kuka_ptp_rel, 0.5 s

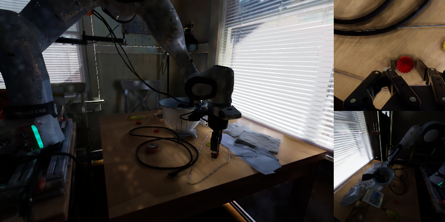R joints 0 51 -16 -101 24 150 19, 611 -177 11, 0 0 -100, 76 64 0, 46. Camera 154 -671 373, 41 87 -28, 90 -43 1

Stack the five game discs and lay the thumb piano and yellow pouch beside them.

PTP_REL {A1 -0.34, A2 -0.73, A3 0.25, A4 -0.54, A5 0.16, A6 -0.24, A7 -0.41}
GRIP(0.4)
